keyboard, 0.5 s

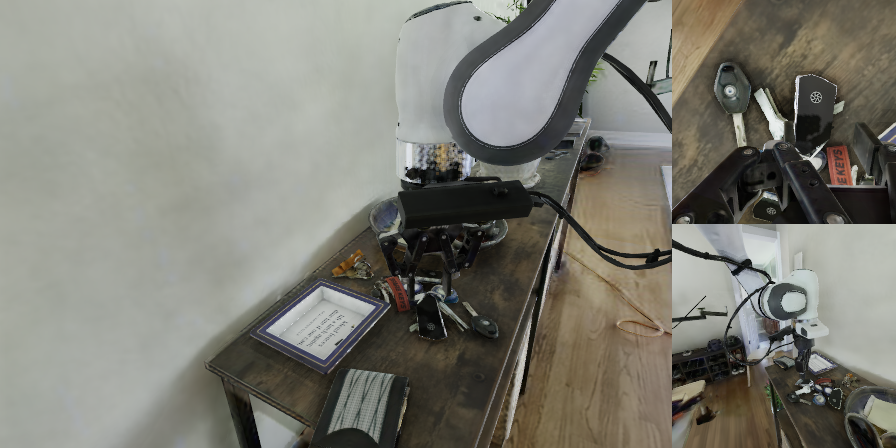R 105 327 456, 0 100 0, -100 0 -7, 47. Camera 396, -3 43 90, 100 8 0

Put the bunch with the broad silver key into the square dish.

> d2 f39 s6 e1 z5
